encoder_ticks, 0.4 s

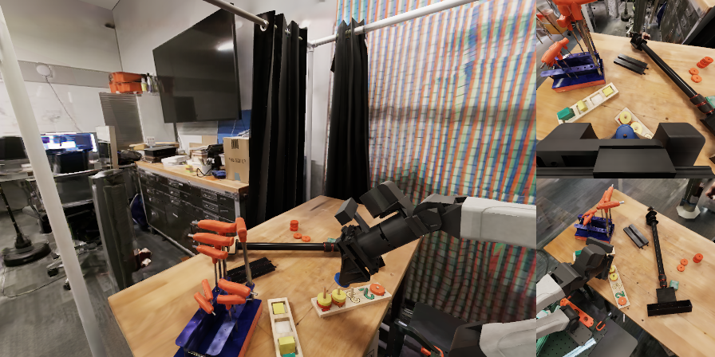R joints -3 51 45 -38 -14 -13, 251 17 113, 71 20 -68, 27 -96 0, 32. Camera 62 454 470, 69 -68 -24, -71 -71 -2
2010,2632,2562,1617,1890,1902,32

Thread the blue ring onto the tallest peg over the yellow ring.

2062,2605,2509,1704,1967,1984,21
